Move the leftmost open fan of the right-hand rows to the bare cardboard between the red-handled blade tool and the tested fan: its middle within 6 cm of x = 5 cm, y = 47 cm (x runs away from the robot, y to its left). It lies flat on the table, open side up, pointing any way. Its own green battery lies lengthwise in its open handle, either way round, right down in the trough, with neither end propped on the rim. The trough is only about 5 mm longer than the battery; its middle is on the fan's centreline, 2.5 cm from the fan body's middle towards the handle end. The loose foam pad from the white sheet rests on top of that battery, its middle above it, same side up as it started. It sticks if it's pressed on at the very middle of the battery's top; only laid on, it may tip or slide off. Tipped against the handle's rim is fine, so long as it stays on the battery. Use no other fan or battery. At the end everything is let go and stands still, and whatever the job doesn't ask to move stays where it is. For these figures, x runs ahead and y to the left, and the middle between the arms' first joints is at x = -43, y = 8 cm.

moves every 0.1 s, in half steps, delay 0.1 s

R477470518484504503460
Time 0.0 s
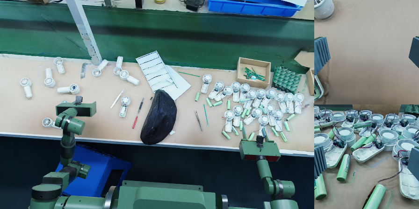C567 R613780336506538592600499494086e618796203 L413777368504581558600498495086e398793294

R456444535466508506460 L504500500
R447420550466510508472e438538855 L504500500
R443414550464510508490e431474868
R442404554467508510495e429414840
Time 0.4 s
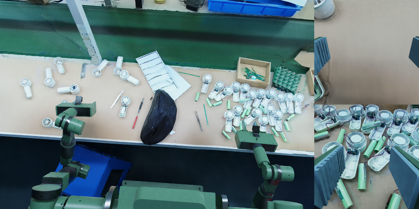C567 R605771342509558581599501489045e607802247 L413777368504581558600498495086e398793294

R443410552466510508500
R443418548466510508500
R437424542465510512500e216328598
R453456521477504510500e335384545
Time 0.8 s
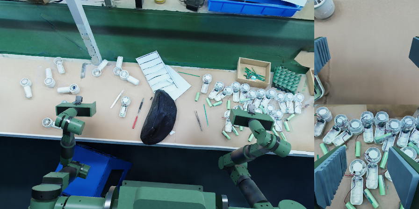C567 R595754352510577562598502482043e575780296 L413777368504581558600498495086e398793294

R476480506494500504500e451460509
hold
hold
hold
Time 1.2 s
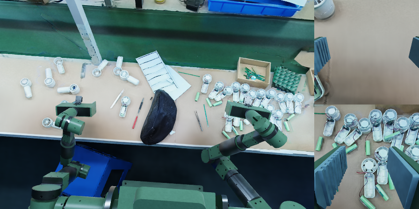C567 R590749354508581558598504481043e557768301 L413777368504581558600498495086e398793294

hold
R498502504e500502500
R489502517498498500500e504500502
R476504534494496500500e507498508
R465506549492496503500e511496511
R456512557490496503500e513494513
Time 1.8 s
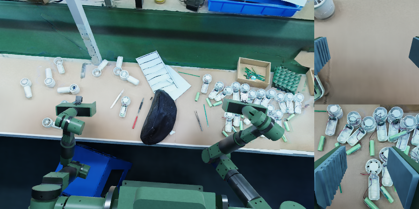C567 R586751359506584554598504482043e558767302 L413777368504581558600498495086e398793294

R446520564488496503500e515492515
R440528564484498503500e517490519
R436538563480498503500e519488521
R434546559478500506500e522488523
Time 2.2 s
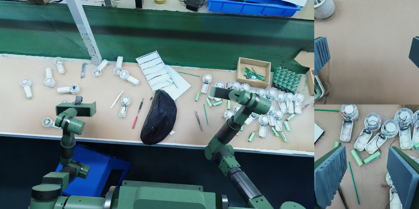C567 R573756372503589545598505484043e561766305 L413777368504581558600498495086e398793294

R435556551476504504500e521488521
R440564538476506504500e519488519
R448568528474508504500e521488519
R457570519474510502500e519488519
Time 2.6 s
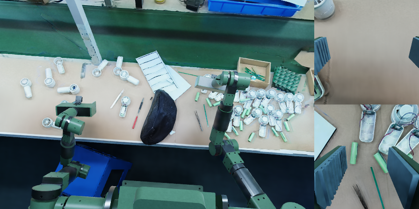C567 R560769382500596529598506479043e565763310 L413777368504581558600498495086e398793294

R467566510476510500500e517488517
R476558504478510502500e515490513
R482548501482510501500e513492511
R488536499488510499500e511494509
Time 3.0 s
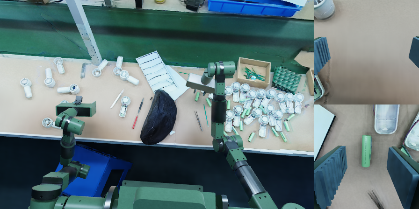C567 R552783384501600510595502470042e569761313 L413777368504581558600498495086e398793294

R496520498492506499500e506496506
R500508500e502498502
hold
hold
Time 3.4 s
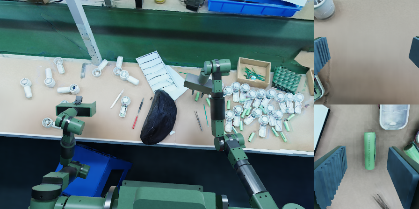C567 R551786384502600506595500467042e570760314 L413777368504581558600498495086e398793294

hold
hold
R504510498500498500489
R506522494500496500489
R504518494
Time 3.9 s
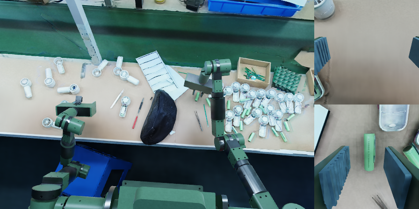C567 R552786384502600507595501468034e570761314 L413777368504581558600498495086e398793294

R502518498
R502524500
R500526500
R500518500
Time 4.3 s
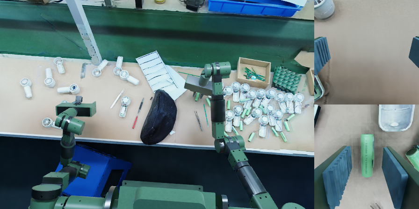C567 R552791384502600507595501469032e571763312 L413777368504581558600498495086e398793294

R500514500
R500508500500498500468
R500502498500498500468
R500500500500500500483
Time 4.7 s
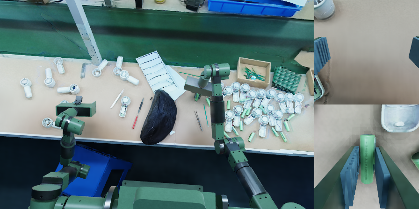C567 R552793384501600507595501469015e571764311 L413777368504581558600498495086e398793294

R500500500500500500487
R500500500500500500487
R500500500500500500487
R500488500
R500476500
R507458510
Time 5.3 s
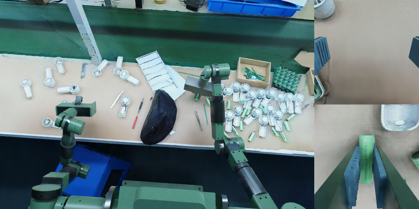C567 R552793383502600507595501469013e571764312 L413777368504581558600498495086e398793294

R515444519
R511466513
R504490504
hold
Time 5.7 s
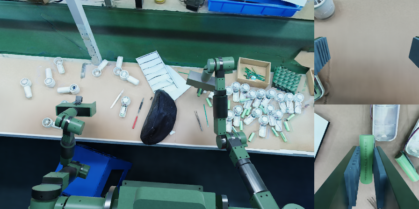C567 R554784386502600508595501469013e572759316 L413777368504581558600498495086e398793294

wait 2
R517504521e503490508
R552514559e511472519
R559516564500498500490e514468523
R530506530e507484512
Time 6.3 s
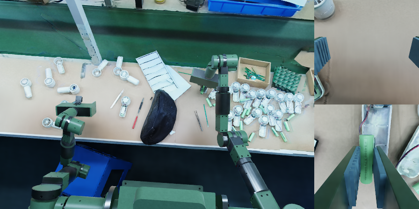C567 R561787393501600507595501470013e573757317 L413777368504581558600498495086e398793294

R506500506
hold
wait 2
R494502500
R486506499500502500490
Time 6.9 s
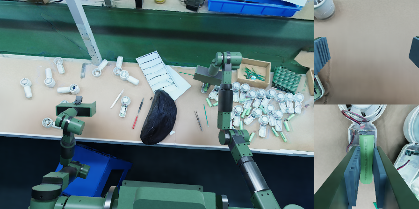C567 R564788395502600507595500470013e574755319 L413777368504581558600498495086e398793294

R490512499
R496518500
R500514500
R500510500
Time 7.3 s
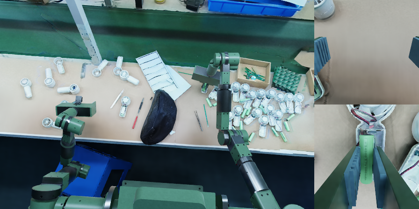C567 R562789396501600507595501470013e573755318 L413777368504581558600498495086e398793294

R500506500500500500515
R500502500500500500515
R500500500500500500509
hold
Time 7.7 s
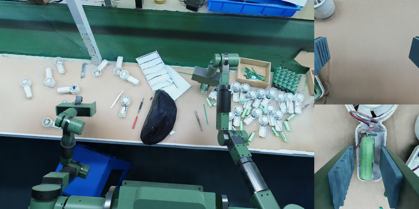C567 R562790396501600507595501470027e573755318 L413777368504581558600498495086e398793294

hold
hold
R500454500
R500410500
R500436504
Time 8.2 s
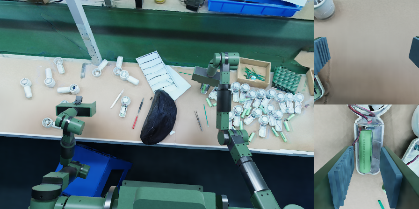C567 R562786395501600506595500470027e573754319 L413777368504581558600498495086e398793294

R500484502
hold
hold
hold
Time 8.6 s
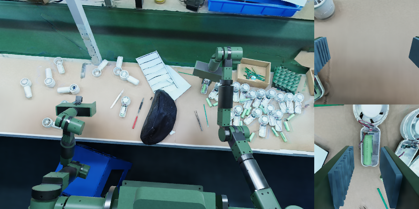C567 R562779396501600508595501470027e573750321 L413777368504581558600498495086e398793294

R496502500500498500500e498502498
R486504507502488502500e496502498
R471510514506472504500e494502498
R457514521508462505500e492502497
R446516524508454505500e490498499
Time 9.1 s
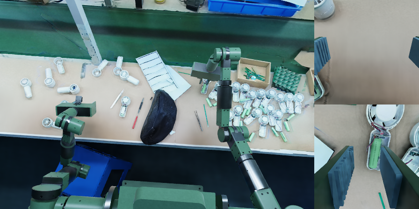C567 R558780398499599511599503484027e572750321 L413777368504581558600498495086e398793294

R434516527510446505500e490496499
R426516527513442507500e488498497
R424516525515440509500e488500497
R419514524517440509500e488500495
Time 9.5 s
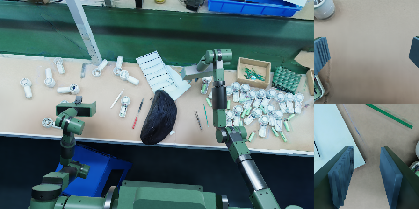C567 R541785404486598517594507532027e569750320 L413777368504581558600498495086e398793294

R417512520519442507500e486500495
R423510517519446507500e488500495
R429510513517452507500e488500497
R437508510516458505500e490500497
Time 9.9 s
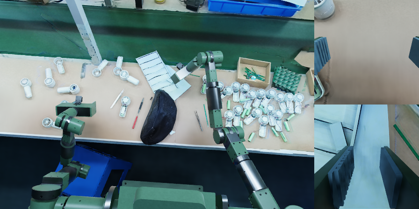C567 R526786408475594522575505565027e567750319 L413777368504581558600498495086e398793294

R446506508514466505500e492500497
R460504507510476503500e494498498
R476502504506486502500e496498498
R492500501e498500500
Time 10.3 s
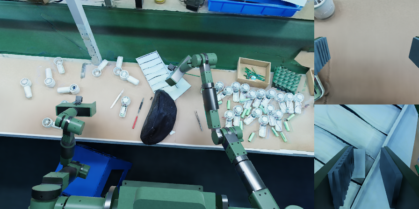C567 R516788410467591524558500582027e565750318 L413777368504581558600498495086e398793294

hold
hold
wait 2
R500502498
R500504496500502500500
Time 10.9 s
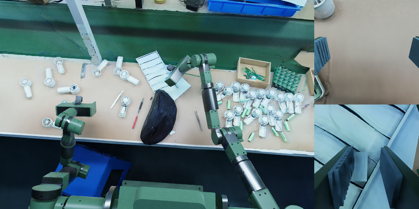C567 R516788410467591524558499582027e565750318 L413777368504581558600498495086e398793294

R500506496
R502508496
R502508496
R500508496500502500500
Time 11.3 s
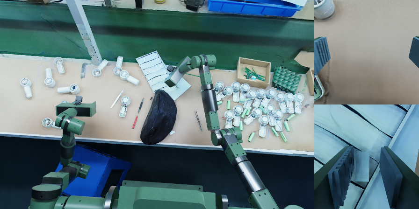C567 R515789409467591525558499581027e565752317 L413777368504581558600498495086e398793294

R500508498
R500508500
R500506500
R500504500e512504503
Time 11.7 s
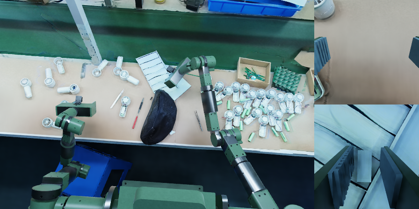C567 R515790409467591525559499581027e565753317 L413777368504581558600498495086e398793294

R500506500e514504503
R500508500
R502508500
R500506500
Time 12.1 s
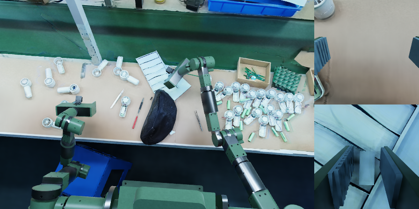C567 R515791408467591525558499581027e566753317 L413777368504581558600498495086e398793294

R500506500
R500508500
R500506500
R500500500
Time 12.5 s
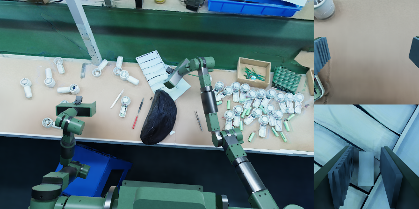C567 R514792409466591525558499581027e566754317 L413777368504581558600498495086e398793294

hold
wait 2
R500502500500500500483
R500502500500500500483
R500502500500500500493
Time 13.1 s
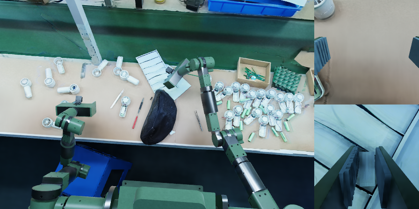C567 R514792408466591525558500581015e566754317 L413777368504581558600498495086e398793294

hold
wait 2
R500484500500500500506
R500470500
R500442500
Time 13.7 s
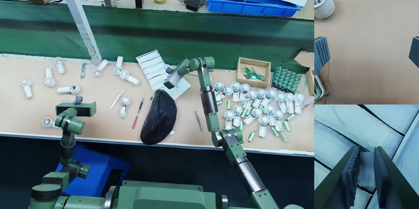C567 R515791408467591524558500581015e566752317 L413777368504581558600498495086e398793294

R500420500
R498448502
R498484502
hold
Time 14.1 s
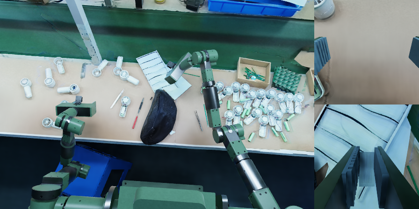C567 R515780409467591525559499581015e566748320 L413777368504581558600498495086e398793294

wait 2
R504500502500504500500e500502498
R514504501500512498500e500510494
R530510500500524496500e499522488
R546514499500536496500e499532482
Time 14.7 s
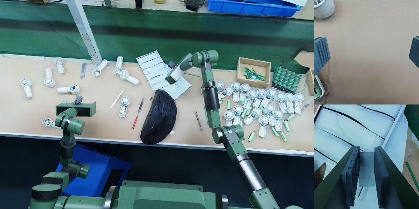C567 R518780409469591527564499576015e566750319 L413777368504581558600498495086e398793294

R560516498500546496500e500538478
R570518495500552496500e500542474
R578516491502558498500e498546470
R585514482504564500500e500550464
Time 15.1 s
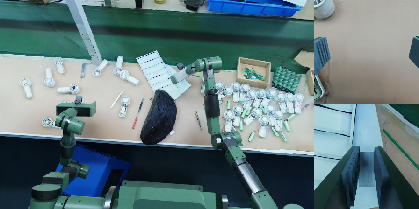C567 R533783408485592537590497543015e566759313 L413777368504581558600498495086e398793294

R587512476506564500500e500548464
R586508474508564501500e500544464
R582506470508560501500e498540464
R574504467508552501500e498534468
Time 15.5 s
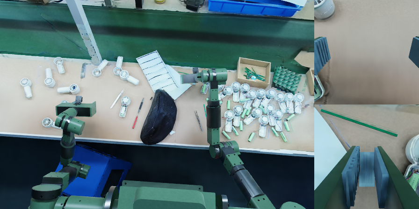C567 R549785404502590544600498501015e565768306 L413777368504581558600498495086e398793294

R560502470506544504500e500528472
R545502477506532504500e499520480
R527500486504518502500e499514486
R510502493500508500500e500504496
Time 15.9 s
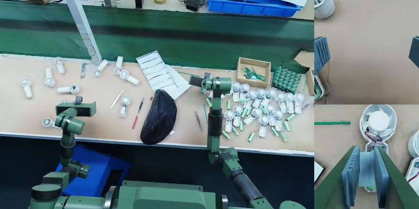C567 R561785398513588546596501471015e565773301 L413777368504581558600498495086e398793294

hold
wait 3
R502502500
R502506500
R502506500
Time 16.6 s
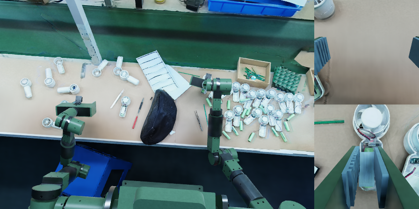C567 R562786398514588546595501469015e566774301 L413777368504581558600498495086e398793294

R502506500e526508506
R502508500e533508508
R504506502
R502506502500502500500
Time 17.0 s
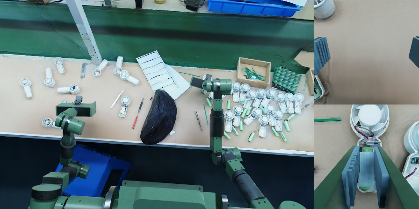C567 R562787397514588546595501469015e569775301 L413777368504581558600498495086e398793294

R502508502
R502506500e520506503
R500506500e524506504
R502508500
